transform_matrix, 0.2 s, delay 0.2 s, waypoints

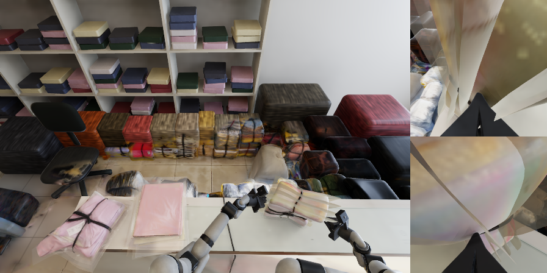R 394 -482 216, 78 50 -39, 56 -83 5, 0. L 486 -242 208, 21 -91 -36, -98 -22 -3, 0. Camera -52 53 1212, 71 3 -71, 3 -100 -2
right matrix: 0.300 0.556 0.776 0.394 0.252 -0.830 0.498 -0.482 0.920 0.046 -0.388 0.216; gripper: 0.000
left matrix: 0.052 -0.976 0.213 0.486 -0.354 -0.218 -0.910 -0.242 0.934 -0.028 -0.357 0.208; gripper: 0.000

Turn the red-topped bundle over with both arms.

right matrix: 0.267 0.612 0.744 0.436 0.208 -0.790 0.576 -0.470 0.941 0.001 -0.339 0.210
left matrix: 0.049 -0.989 0.142 0.514 -0.328 -0.150 -0.933 -0.259 0.943 0.000 -0.332 0.209
